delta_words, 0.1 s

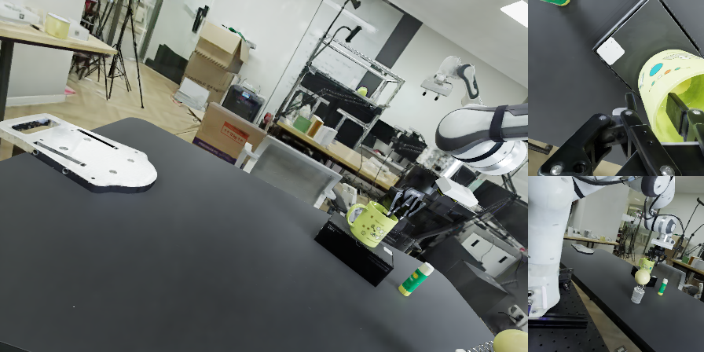R 499 192 618, 0 100 -1, -94 0 -33, 32. Camera 343, 19 36 91, 88 -48 0

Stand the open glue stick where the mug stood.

R left 1 up 13 tipaway 0 close 1
